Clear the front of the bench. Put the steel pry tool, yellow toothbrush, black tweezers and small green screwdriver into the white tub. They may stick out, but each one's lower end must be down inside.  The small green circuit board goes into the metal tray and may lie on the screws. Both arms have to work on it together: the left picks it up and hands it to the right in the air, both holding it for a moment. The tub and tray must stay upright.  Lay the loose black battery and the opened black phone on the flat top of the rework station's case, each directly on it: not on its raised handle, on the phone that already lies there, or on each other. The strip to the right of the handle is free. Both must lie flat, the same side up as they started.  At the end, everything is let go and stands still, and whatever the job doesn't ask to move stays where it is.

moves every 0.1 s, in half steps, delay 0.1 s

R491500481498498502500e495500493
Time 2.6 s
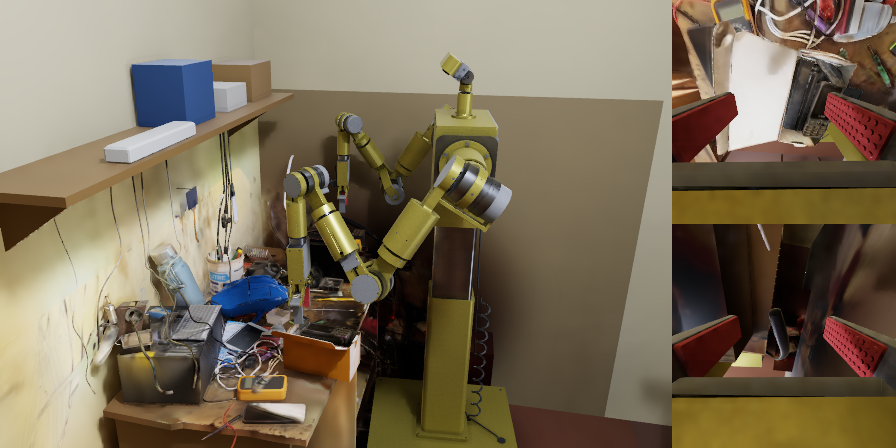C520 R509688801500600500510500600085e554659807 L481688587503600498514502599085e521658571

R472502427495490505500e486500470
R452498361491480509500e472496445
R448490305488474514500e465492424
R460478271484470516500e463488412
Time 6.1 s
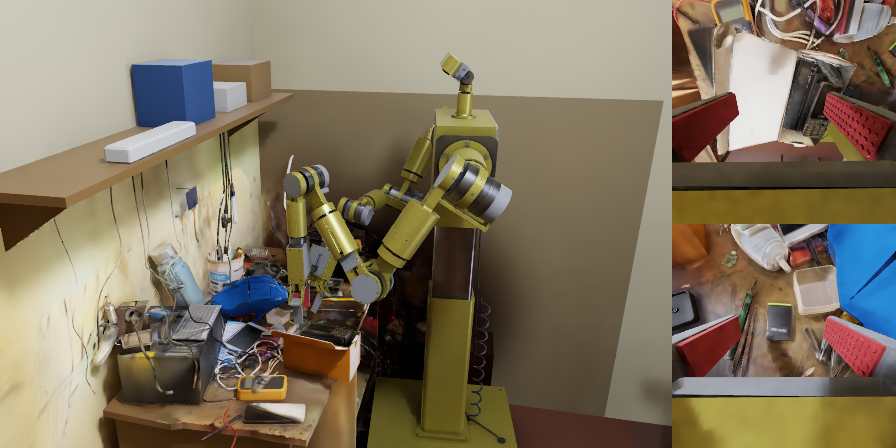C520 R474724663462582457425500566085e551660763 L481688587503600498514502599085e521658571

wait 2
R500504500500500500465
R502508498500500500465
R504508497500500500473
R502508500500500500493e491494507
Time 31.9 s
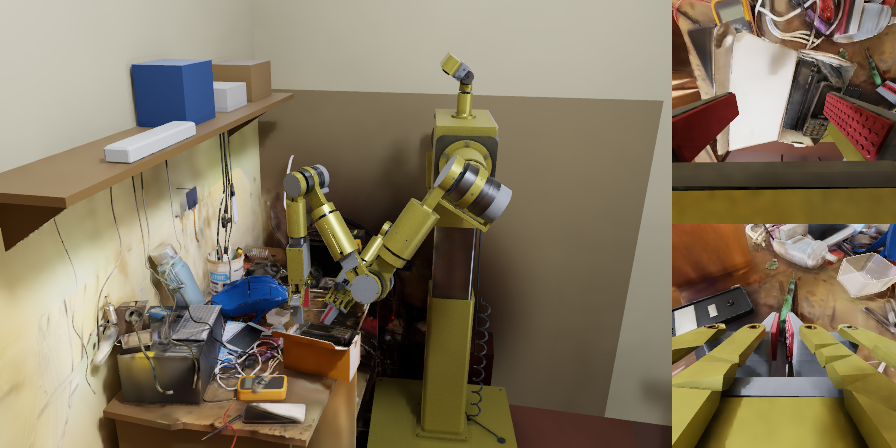C520 R493728652445565448433502574008e586679760 L481688587503600498514502599085e521658571

R500470498
R500470498
R500474500
R500486498
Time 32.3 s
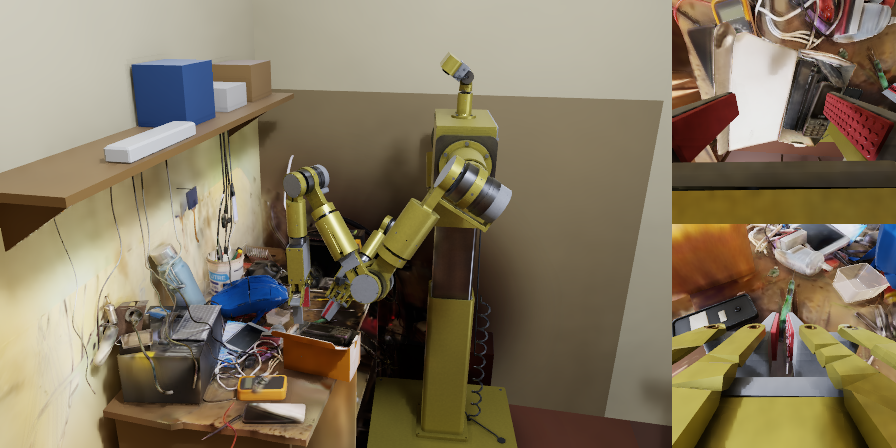C520 R494723652445566448433502574008e585679759 L481688587503600498514502599085e521658571

R498496498
hold
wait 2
R495482507498504500500e500500498
R484442529493512497500e502500498
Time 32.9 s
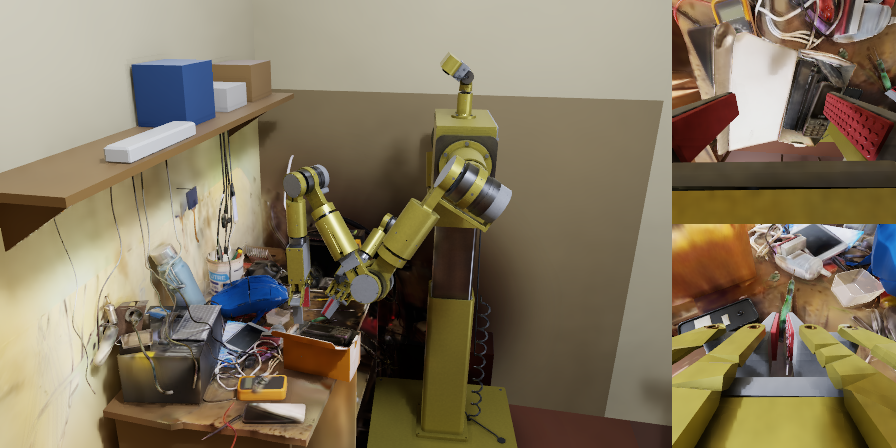C520 R494722652445566448433502574008e585679759 L481688587503600498514502599085e521658571

R476400558489520493500e503500493
R477378578486526490500e503498493
R486378587484526488500e503498492
R497404581484522490500e505500495
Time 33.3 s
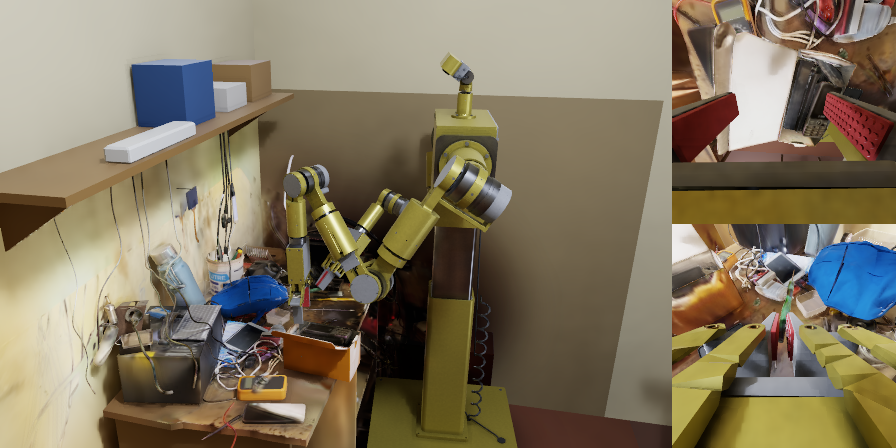C520 R489703664441565452444510582008e585679759 L481688587503600498514502599085e521658571

R501444550489514493500e504500497
R501476518496504499500e500500498
R498494502
hold
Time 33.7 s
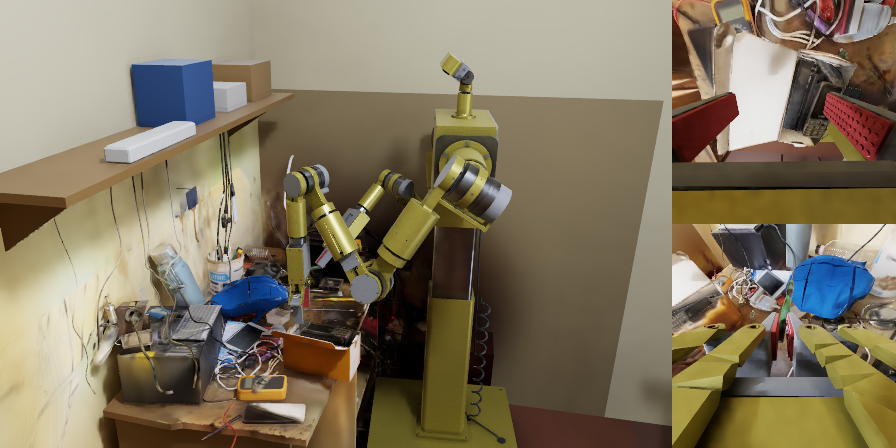C520 R489690676439565454454519587008e586679758 L481688587503600498514502599085e521658571

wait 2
R498500502500500498500e498500502
R493502505497504496500e491500505
R485502510493508493500e484498514
R477506519488512490500e475498522
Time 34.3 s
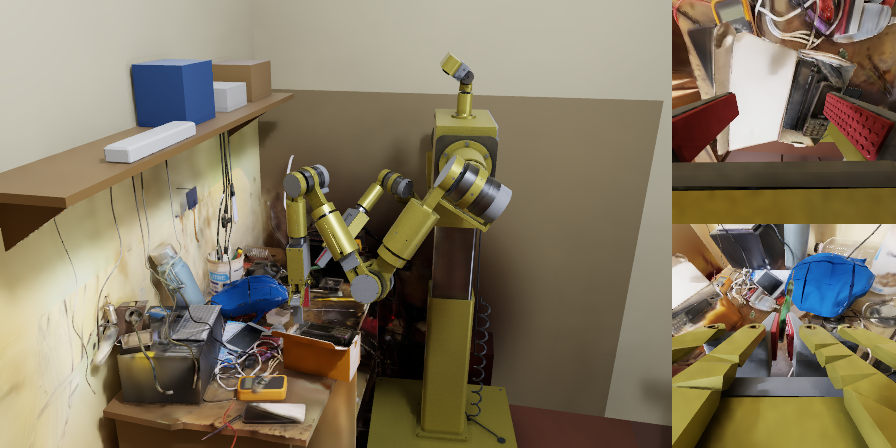C520 R488690676440565454457522587008e584678759 L481688587503600498514502599085e521658571

R467504525486516488500e465496527
R462502530486520484500e458492530
R455498537481524482500e450488535
R447492542479526481500e449484540
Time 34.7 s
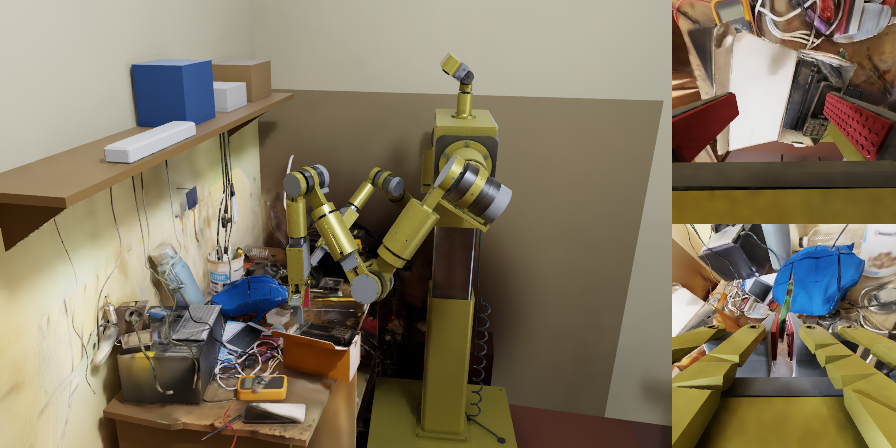C520 R481690681441566454472537589008e577677764 L481688587503600498514502599085e521658571

R442486549477528479500e443478540
R437474553475532479500e444476544
R437468555473532480500e442470547
R435458558471534480500e442466549
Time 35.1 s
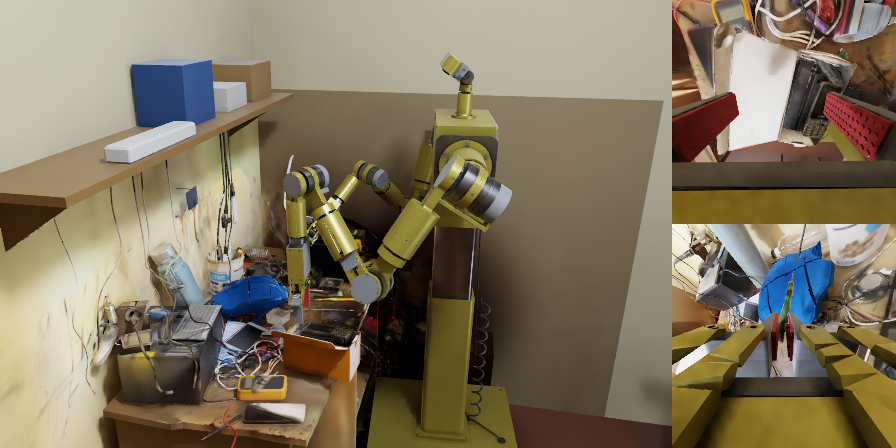C520 R469687691441567455500556583008e565672773 L481688587503600498514502599085e521658571

R434450560471534480500e442460547
R435438558469534480500e444456546
R437430557467534480500e446452546
R443426557467534482500e452452543
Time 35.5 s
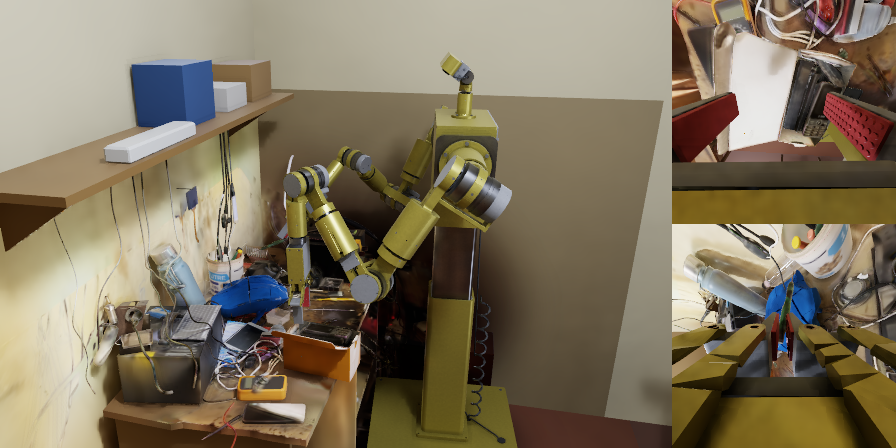C520 R457677702441566454528570566008e555665782 L481688587503600498514502599085e521658571

R449420554469532484500e457452540
R454416547470528486500e461450536
R460418542470524486500e467454535
R467426539474522488500e472458530
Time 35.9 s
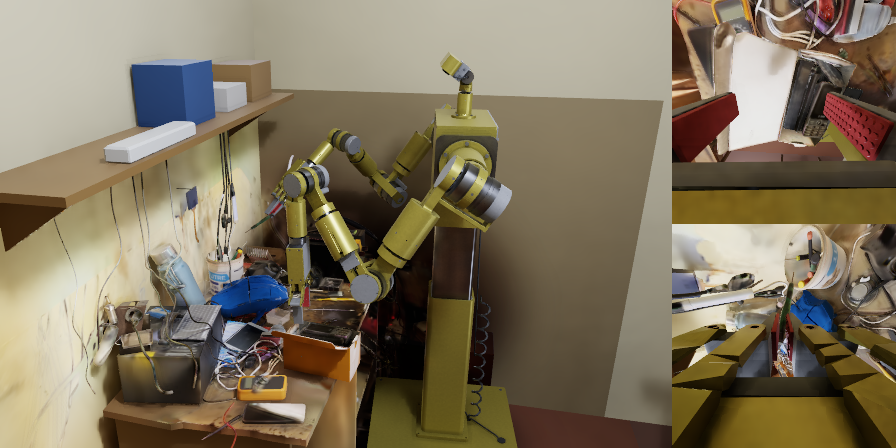C520 R445659714438562452552578534008e545654792 L481688587503600498514502599085e521658571

R474434532477518491500e479464525
R481446525481514493500e485472520
R486460518487510494500e488478514
R493474509493504497500e493486509
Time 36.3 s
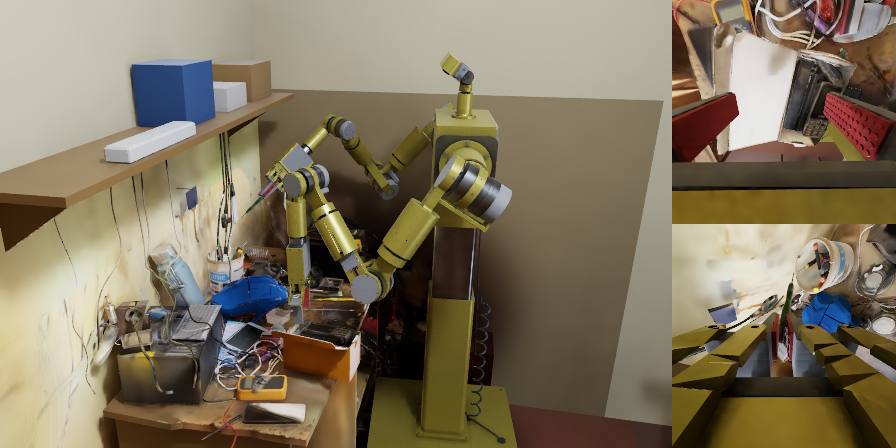C520 R440646720436558450561578513007e540647797 L481688587503600498514502599085e521658571

R499490504e499496504
hold
hold
hold
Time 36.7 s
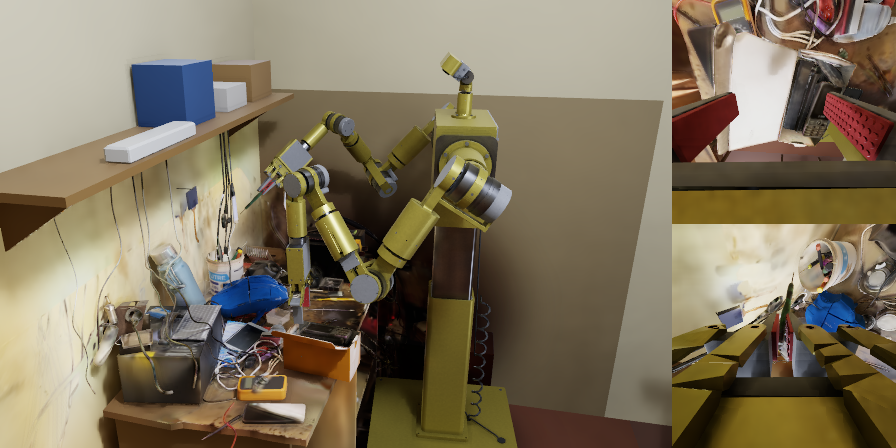C520 R439644721436558450562578511007e539645798 L481688587503600498514502599085e521658571

hold
R498500498498502498500e500500498
R487508494493506493500e495492497
R474516488488510484500e487482496
R464524485482514476500e481472493
R455526484476518473500e479466493
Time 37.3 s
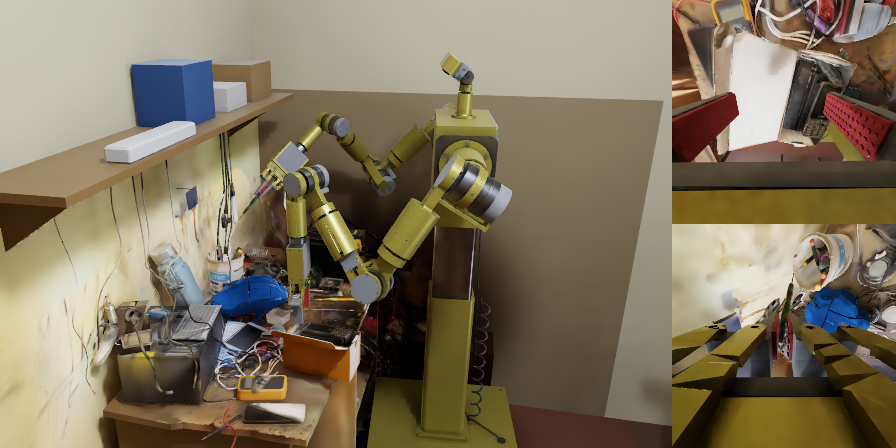C520 R435647720438560450569572502007e537643797 L481688587503600498514502599085e521658571

R448528487473524467500e477460493
R444528492471528464500e474452490
R445528498469532464500e476452489
R444528504469534464500e478452489
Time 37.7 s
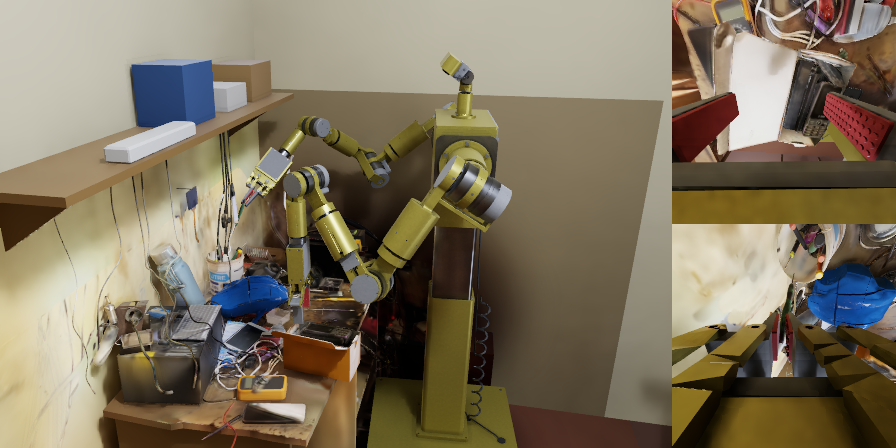C520 R424653717444564447582550473007e532633795 L481688587503600498514502599085e521658571

R447524510469534466500e480450489
R452518515471534468500e482452490
R456512516474532471500e484456490
R464510519479528477506e489466492
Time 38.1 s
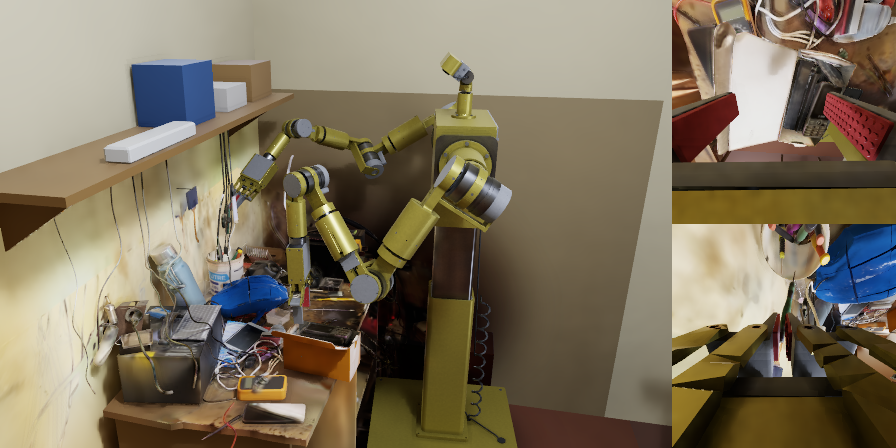C520 R413658719447565446580518443004e528624793 L481688587503600498514502599085e521658571

R474504514484522484506e493474495
R485502508491512491500e496488499
R494500503495504497506e498496500
hold
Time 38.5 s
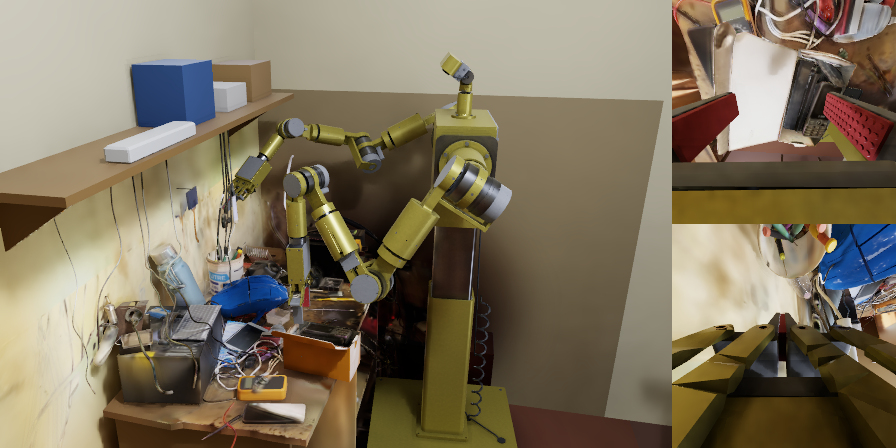C520 R408659722446565447572503431000e527618791 L481688587503600498514502599085e521658571

hold
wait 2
L501502506500498500500e500500502
L501504520498492500500e499500508
L503508538494484501500e496500515
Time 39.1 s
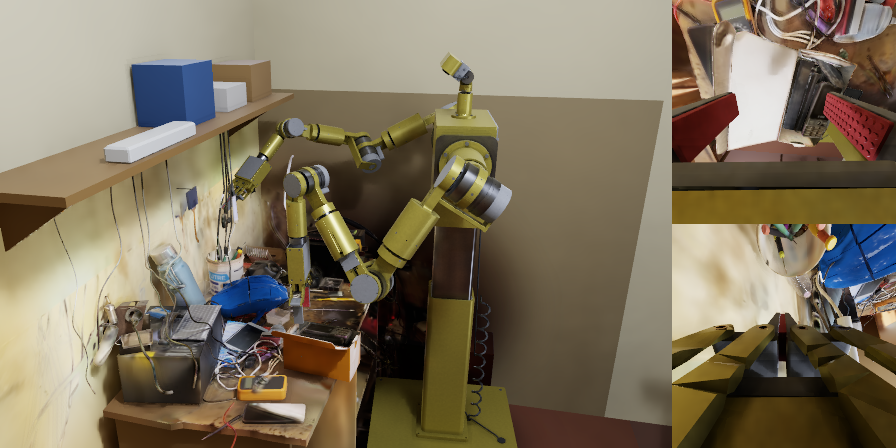C520 R408659722446565446572503431000e527618791 L481689588504600497512502599085e521658571

L505512552492480501500e495502521
L508514557494478501500e495502525
L511514561494476503500e497502525
L512512557492478503500e497502525
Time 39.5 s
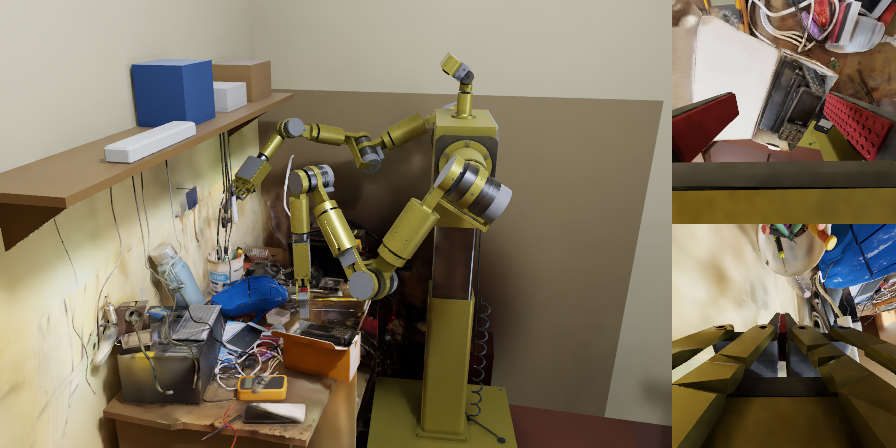C520 R408659722446565446572503431000e527618791 L482691599503600493495507600085e520658575

L512508543494486503500e499500518
L508506525498492502500e499502510
L503502510e501502504
hold
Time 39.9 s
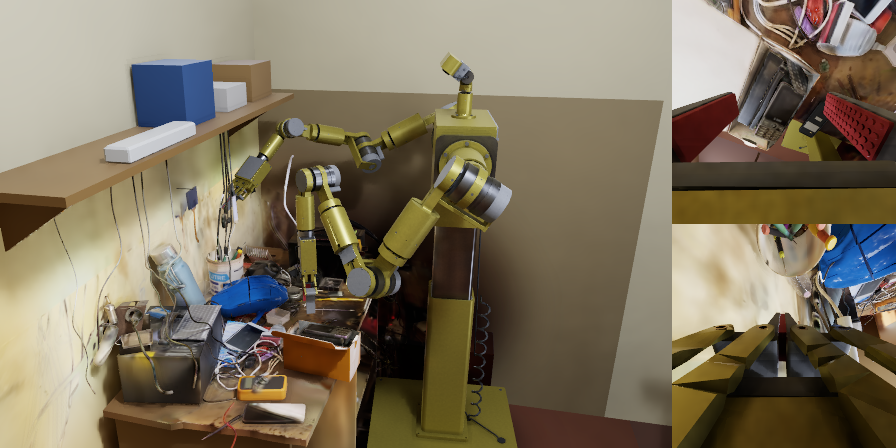C520 R408659722446565446572503431000e527618791 L484693606502599490484510598085e520658579

hold
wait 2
L499504506500498500500e500500502
L496516527502492500500e501502508
L495532551502484502500e502504516
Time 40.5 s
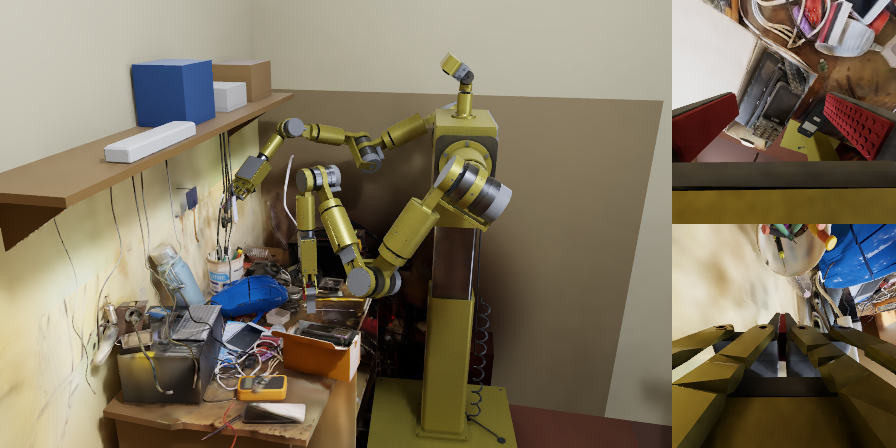C520 R408659722446565446572503431000e527618791 L484694608502600490483510598085e520659580

L496546571502476502500e505506523
L498558589504472501500e506508529
L502564599504468501500e507508533
L506568602504466501500e507506535
